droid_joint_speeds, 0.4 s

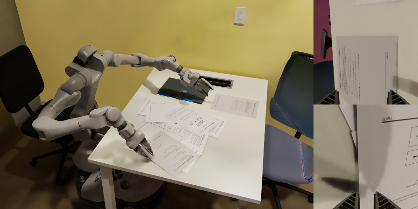R joints -92 -83 33 -122 -17 29 67, 490 -299 33, 52 19 -83, 38 82 42, 17. L joints 61 67 5 -126 30 33 -53, 668 361 85, 86 1 -51, -51 3 -86, 58. Camera 932 -1404 1175, -28 78 -56, 94 34 0

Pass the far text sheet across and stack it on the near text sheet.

[0.13, 0.07, -0.14, -0.03, -0.04, 0.00, 0.03, 0.86, 0.00, 0.00, 0.00, 0.00, 0.00, 0.00, 0.00, 0.50]
